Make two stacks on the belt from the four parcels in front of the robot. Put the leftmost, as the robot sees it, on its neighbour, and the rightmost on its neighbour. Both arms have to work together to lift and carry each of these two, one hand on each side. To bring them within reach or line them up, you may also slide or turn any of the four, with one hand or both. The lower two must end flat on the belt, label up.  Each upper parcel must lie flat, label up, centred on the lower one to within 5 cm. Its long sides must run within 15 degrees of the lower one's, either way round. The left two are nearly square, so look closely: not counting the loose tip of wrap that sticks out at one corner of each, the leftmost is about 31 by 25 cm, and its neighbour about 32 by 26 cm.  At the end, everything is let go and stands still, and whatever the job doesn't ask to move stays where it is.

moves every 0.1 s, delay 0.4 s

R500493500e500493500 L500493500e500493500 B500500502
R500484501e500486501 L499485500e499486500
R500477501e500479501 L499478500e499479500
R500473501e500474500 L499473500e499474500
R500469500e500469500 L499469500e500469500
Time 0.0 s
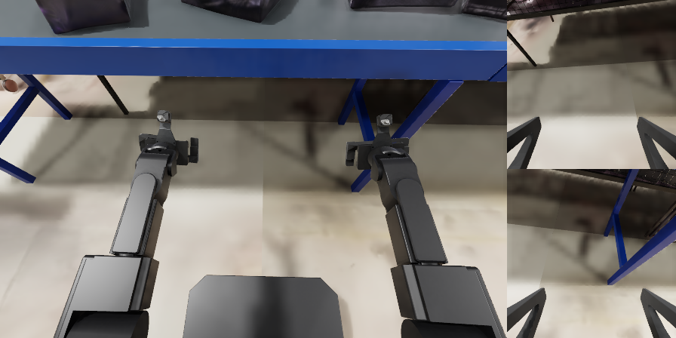C560 R581631344514555582598483495099e580606227 L443631350494555583599513498099e433606233

R500465500e500466500 L499465500e500466500
R499462501e500462500 L500461500e500462500
R499457502e499458501 L500458501e500458500
R500456502e499454500 L499458501e500454500
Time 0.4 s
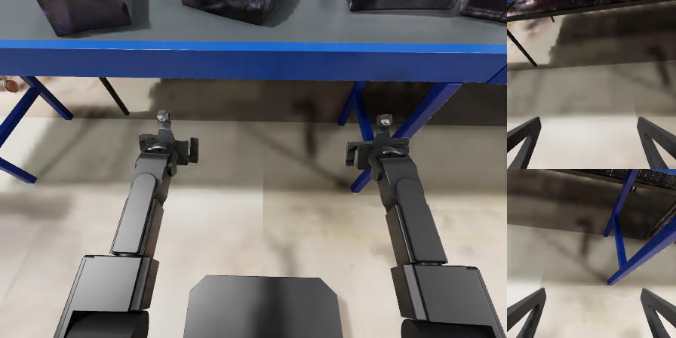C560 R581631344514556582598483495099e580606227 L443631350494555583599513498099e433606233

R500456502e499450500 L499458501e501450500
R500456501e498446499 L499457502e502446500
R499457501e497443499 L500457502e503443500
R499457502e496439499 L499457503e504439499
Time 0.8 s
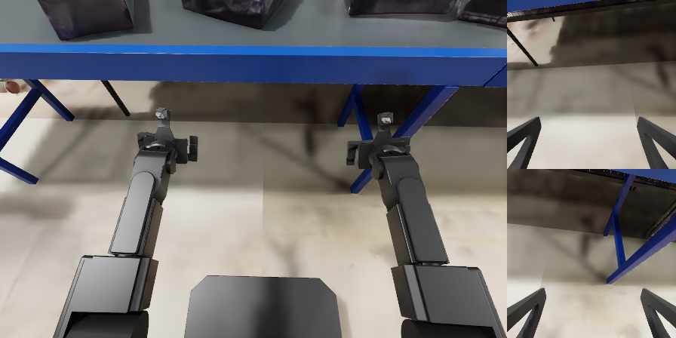C560 R581629344514557581598483495099e581606227 L444628349494556583599513498099e433606233

R499457502e494436498 L500456503e505435499
R499463502e493439498 L499463503e506439498
R499468503e492442498 L500470502e507442498
R499472502e492443498 L499474501e508443497
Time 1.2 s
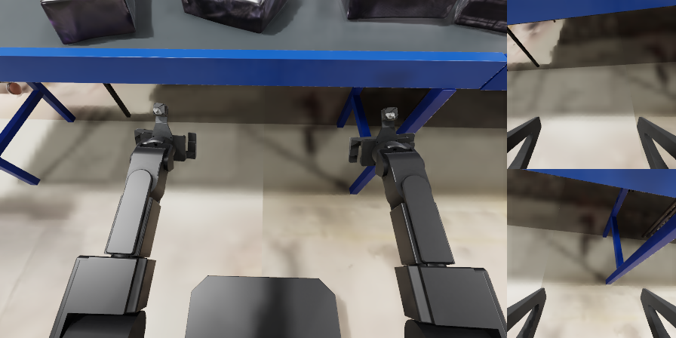C560 R581626343514557581598482495099e582605227 L443625349494556583599513498099e431606233

R500476501e492446498 L499477500e508446497
R499478501e492449498 L499481500e508449497
R500480501e492452498 L499484500e508452497
R500484500e492455499 L499484499e507455497
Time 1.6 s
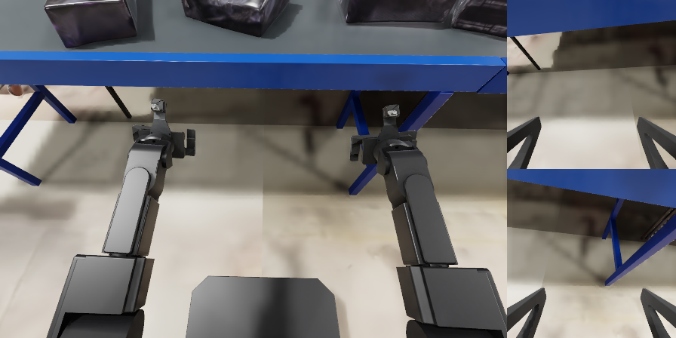C560 R581624343514556582598482495099e582605227 L443622350494555584599513499099e431605234

R500484499e493458498 L499484499e507458498
R501484499e494461499 L500483499e507461498
R500483500e494464499 L501484499e507464498
R500484500e494467499 L501485499e506467498
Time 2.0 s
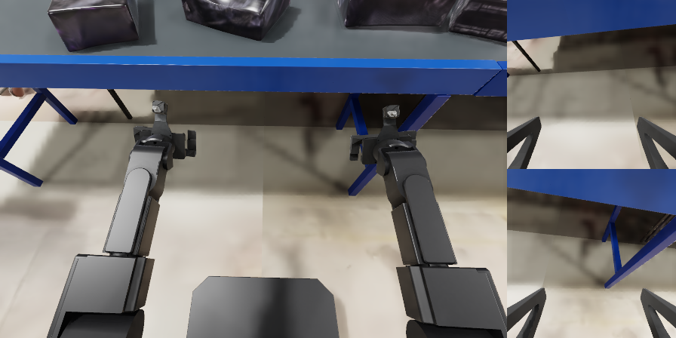C560 R581624344514555583598482495099e582605227 L443624350495554584599513498099e431605234

R498484500e494470499 L500485499e505469498
R498484500e495472499 L500485499e503472498
R499483500e497475499 L500484499e502475499
R501483500e498477499 L501484499e502477499
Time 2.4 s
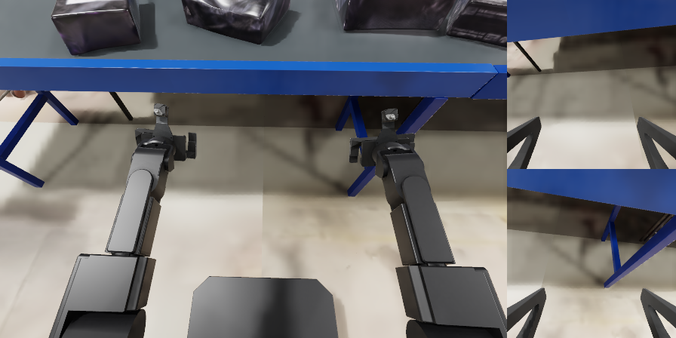C560 R581627344514555582598482495099e582605227 L443626350494554584599513498099e432606233

R501483500e499480500 L500484500e501480499
R500485500e499483500 L501485500e501483500
R499488500e499486500 L500487501e501486500
R499491501e499489500 L500490501e501489500
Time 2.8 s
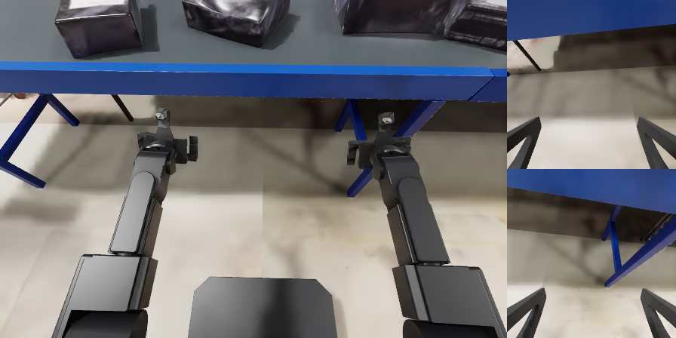C560 R581630344514556582598482495099e581606227 L443629350494555584599513498099e432606233

R499494501 L500493501
R498496501 L500495501
R498497501 L500496501
R499497501 L500496501
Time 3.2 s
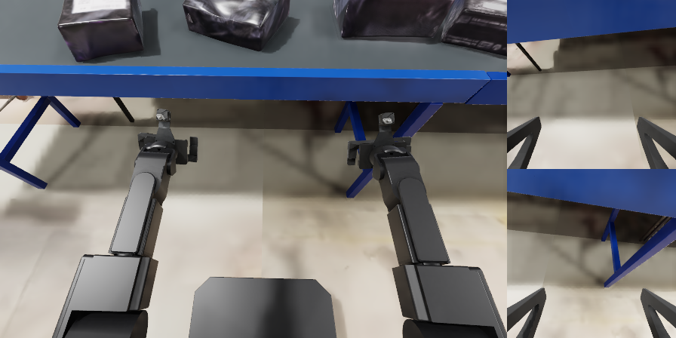C560 R581630344514556582598482495099e581606227 L443630350494555583599513498099e432606233

R499498501 L500496501
R499498501 L500496501
R499498501 L500497501
L500498501
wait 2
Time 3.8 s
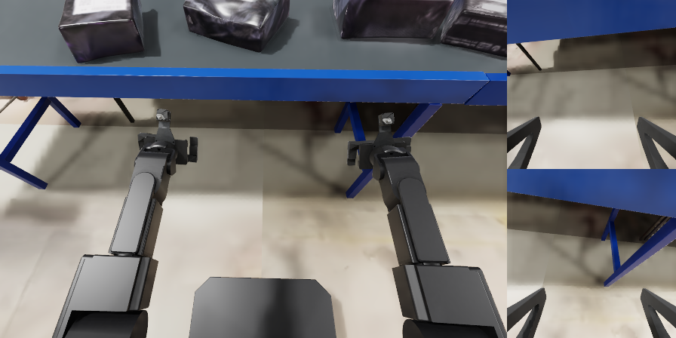C560 R581630344514556582598482495099e581606227 L443630350494555583599513498099e432606233

R497497499501498498460 L499498499500501500460
R494496499501495497460 L498496498501503500460
R487492498502490493460 L494492495502506501460
R482486496503487491460 L489490493502508502460
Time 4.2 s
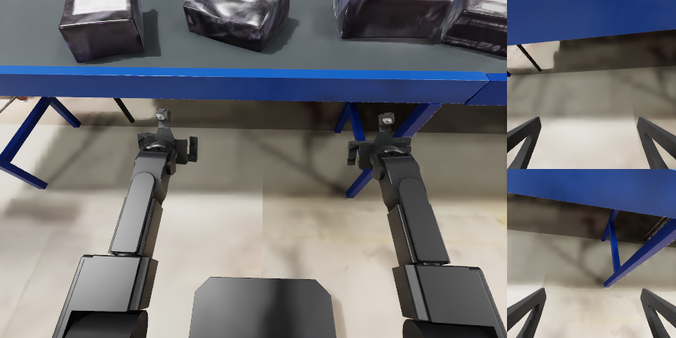C560 R581630344514556582598482495099e581606227 L443629350494555583599513498099e432606233

R483484493503485489460 L483487492502508503460
R483484493504484488466 L484486492502509503467
R481484493504484488485 L487486492503509503486
R480484493504484488500 L486486491503509503500
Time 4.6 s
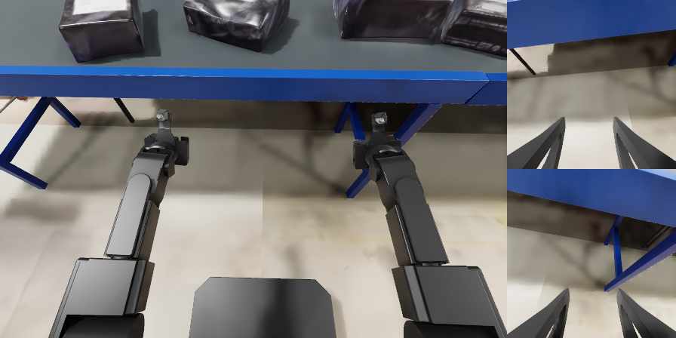C560 R575628344508553584597476506034e583605227 L444628348502553585599512490033e429605231

R479484493504484488500 L487487491502509502500
R480484493503484488500 L485486492502509503500
R480483494504484489500 L486486492502509503500
R480481496505483489500 L486486492503509503500
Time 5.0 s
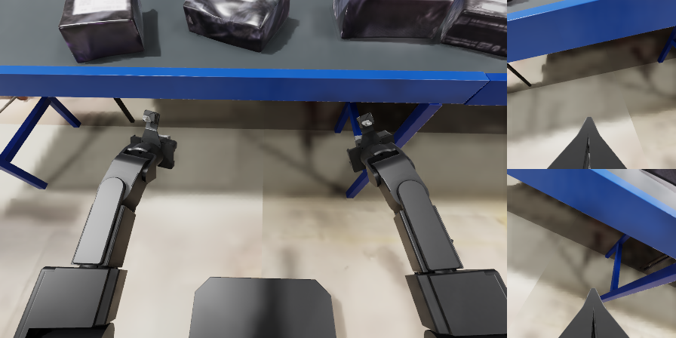C560 R568623343498549587590463523000e589603226 L441624345511551585597515479000e420602228

R480482496504483489500 L487487492503509503500
R480478499505484488500 L486488491502509503500
R480477499506484488500 L486487491502509503500
R478478497506484489500 L486488492502509503500
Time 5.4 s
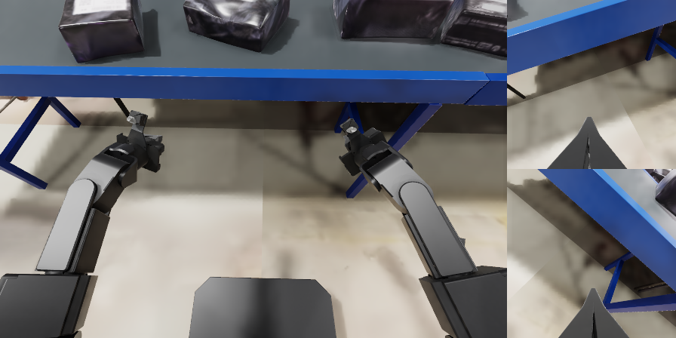C560 R559620340486548586576450541000e596600227 L438619342522548585592517466000e410597226

R480480497505484489500 L487487492502509502500
R479479497505484489500 L487488492501509502500
R480478498506484489500 L485490492501509503500
R480479497506483489500 L485490492502509503500
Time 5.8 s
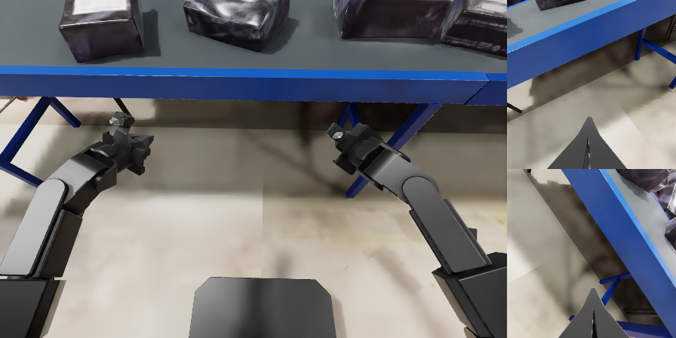C560 R550614339473548583556438554000e602596232 L434614339533545583586520454000e401591224

R480481497505484488500 L483492492501508503500
R481480498505484489500 L483493491500508503500
R479479497506484489500 L484491492501508502500
R481480497506484488500 L483491493501508502500
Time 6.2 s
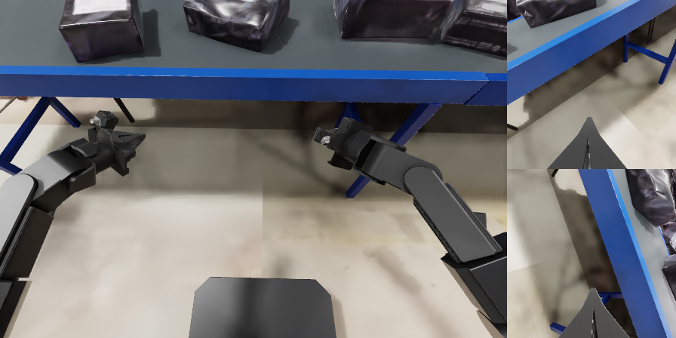C560 R541609337462549578533429562000e607591239 L432608336545542579578524442000e393585223

R480481496505484489500 L483492493500508502500
R481481497505484489500 L483491493501507503500
R481481496505484489500 L484490494501507503500
R481481497506484489500 L484490494501508503500
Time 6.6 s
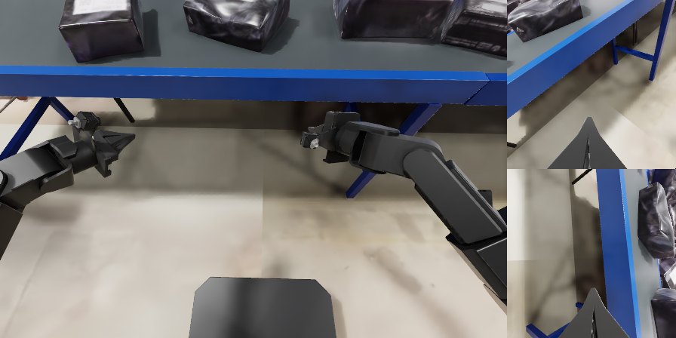C560 R531603335451554569504422563000e609585251 L429603331557540572567528431000e386577223

R480481497506484490500 L483490494501508503500
R479482496505484489500 L483489495502508503500
R478482496505484489500 L484488496502508503500
R475480496505484490500 L484488496502508503500
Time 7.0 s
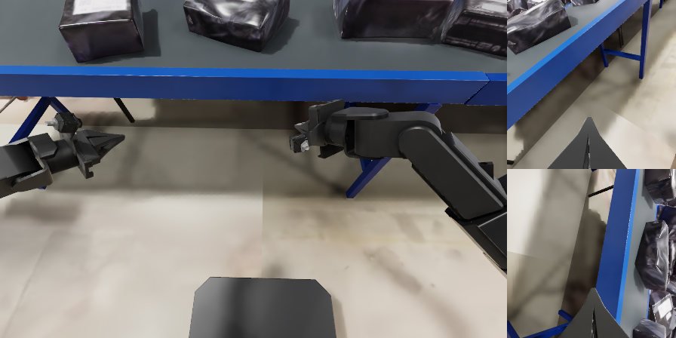C560 R523598334445558560481421559000e609579261 L426600328564539566559530425000e381570223

R473481495505483491500 L484488496502508503500
R474481495505483491500 L486488495501508503500
R477483495505484490500 L486489495501508503500
R476483497505484490500 L485488495502508503500
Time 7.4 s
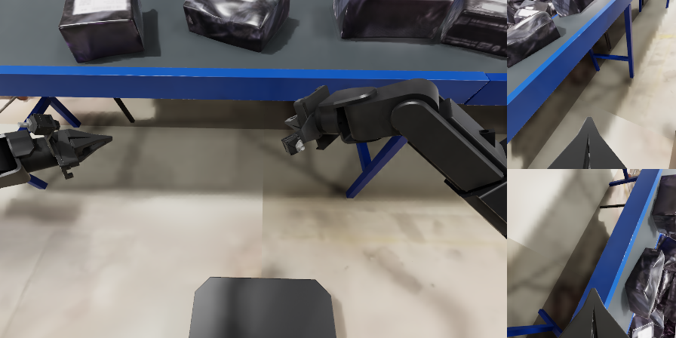C560 R517593333443565551457424549000e608571273 L422596324572538558547534418000e377563225

R476484496504484489500 L485489495502508503500
R477484497505484489500 L486488494501508503500
R477485498505484489500 L486488494501508503500
R480487499504485489500 L485488494502508503500
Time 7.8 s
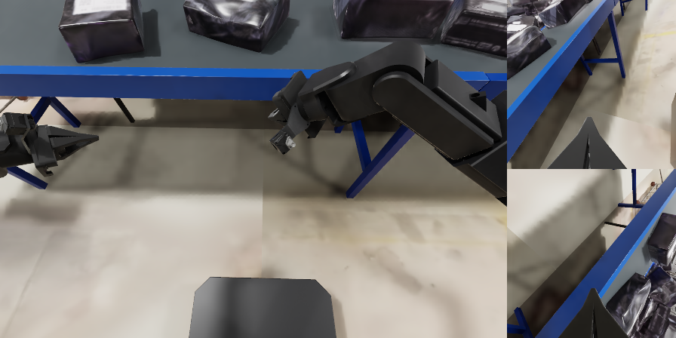C560 R507587330441571540437429533000e603561286 L419591321579538548535538414000e373557226

R479486500505486489500 L486488494501508503500
R480487501505486489500 L486489494501508503500
R480487500504486489500e471449519 L487488495502508503500
R484489502504488490500e473453514 L487490496501507503500
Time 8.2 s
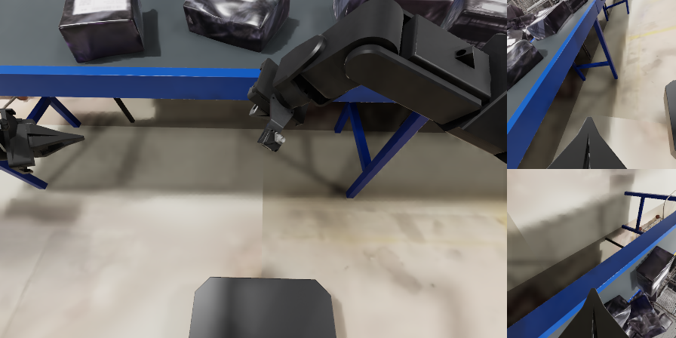C560 R497581327443577529422438512000e595546297 L416587318584538538522541411000e370549228

R488491503504491492500 L489492498501505502500
R491494503503494494500 L490493499501503502500
R492495502502494495500 L490495498500502502500
R492493504503495496500 L490494498501502502500
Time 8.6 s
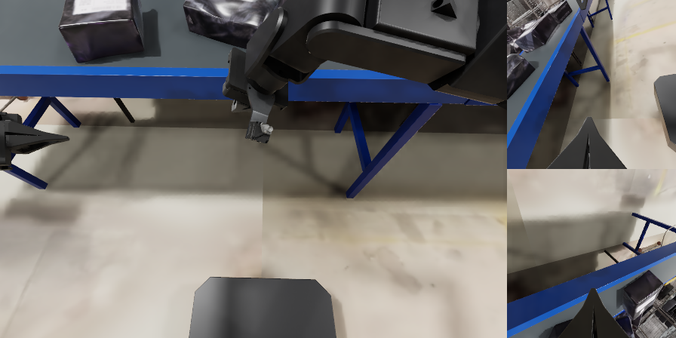C560 R488576325451585520413452490000e584528306 L412582314589539526507544410000e368541231

R494494504503496496500 L490495499501502502500
R494495503502496496500 L491495499500502502500
R496497503502498497500 L493496501
R496495505502498497500 L492496501501500502500
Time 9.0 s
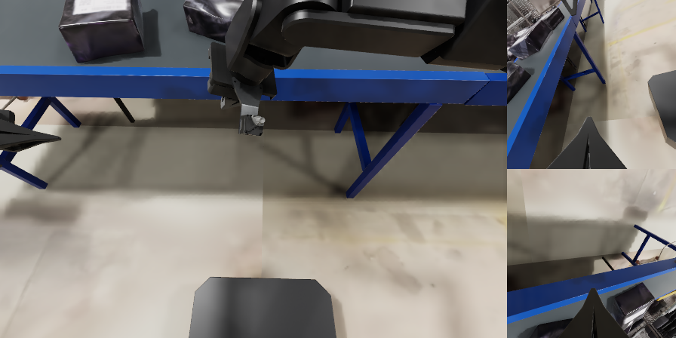C560 R485574325455587517411458480000e578519309 L411580312590538521502546411000e367538232

R495496503502497497500 L492495500501501502500
R496494505503498498500 L492496500
R497496503 L493496501
R501499504 L494498501
